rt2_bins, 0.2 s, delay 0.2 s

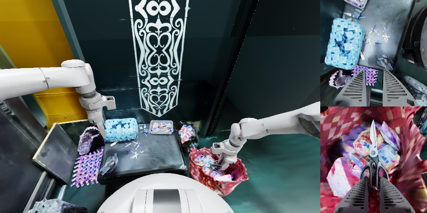R 455 -369 160, 0 0 -100, 99 -14 0, 32. L 510 325 427, 0 0 -100, -93 -38 0, 48. Base. Camera 44 24 971, 78 0 -62, 0 -100 0

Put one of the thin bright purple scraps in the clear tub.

0 126 127 162 128 129 128 179 135 127 135 127 124 128 148 128 128 128
